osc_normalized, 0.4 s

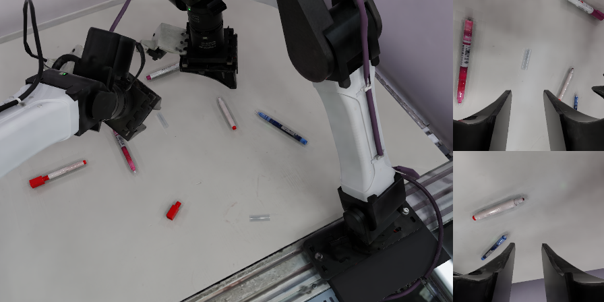R 378 -247 69, -1 -3 -100, 87 -50 1, 32. L 355 -64 87, 52 -28 -81, 28 -84 47, 38. Camera -110 6 718, 45 -23 -86, -46 -89 0

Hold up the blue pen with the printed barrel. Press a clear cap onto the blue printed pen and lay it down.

[-0.275, -0.127, -0.062, 0.002, 0.038, -0.338, 0.25, 0.170, -0.133, -0.035, 0.301, -0.021, -0.145, 0.11]
